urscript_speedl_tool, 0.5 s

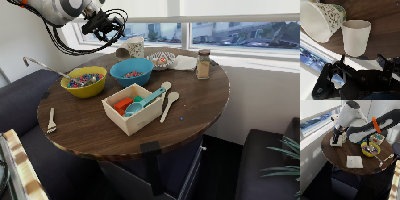R -201 259 897, 41 86 29, -91 39 13, 88. Camera 354, -7 60 80, 99 11 0

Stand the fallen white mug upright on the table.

speedl(in_tool([0.000, 0.001, 0.000, 0.00, 0.00, 0.00]), a=5)
rq_move(0)
